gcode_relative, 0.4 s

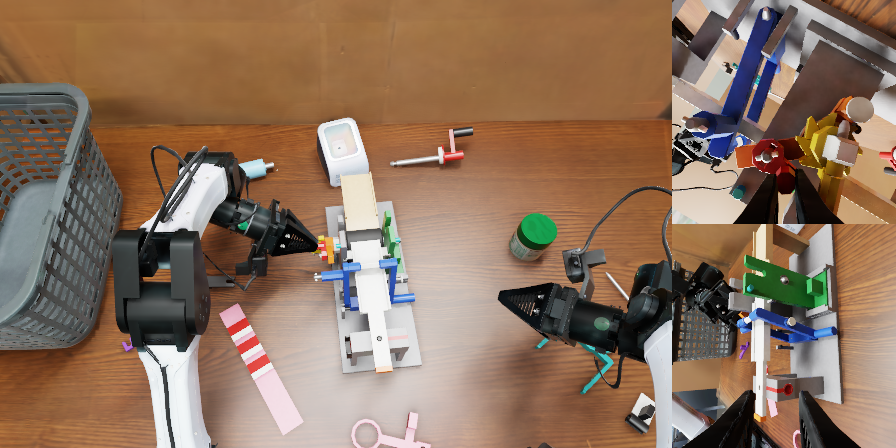R 249 -220 200, 47 75 -46, 3 -54 -84, 27. L 385 83 130, -21 -89 -41, 83 6 -55, 10. Camera 20 36 866, 48 0 -88, -2 -100 -1

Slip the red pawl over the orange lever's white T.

T1 G91 G1 X0.0 Y0.0 Z0.0 A0.0 B0.0 C0.0 S26.8
T2 G91 G1 X-0.4 Y-0.5 Z0.1 A0.0 B0.0 C0.0 S0.0
